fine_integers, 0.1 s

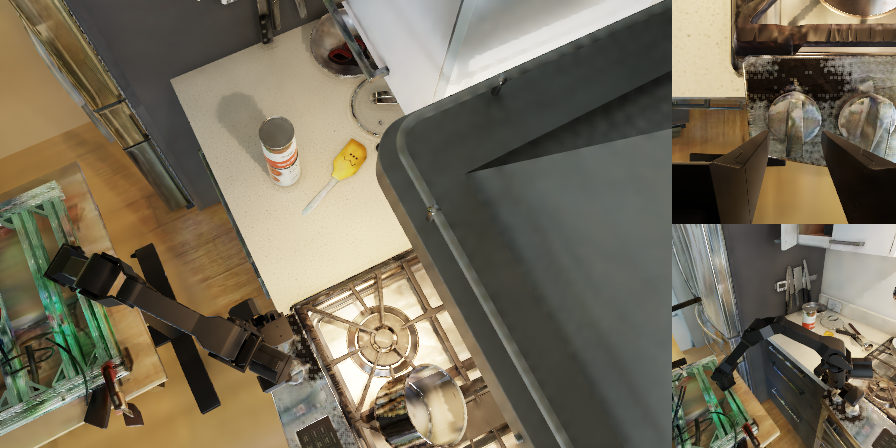R 274 -392 65, 32 -3 -95, -16 -99 -2, 38. Camera 289 -611 1466, 17 24 -95, 82 -57 0
27405,-39224,6525,30857,-2502,5160,3833

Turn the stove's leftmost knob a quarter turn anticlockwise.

27533,-39222,6126,30850,-2486,5164,3834
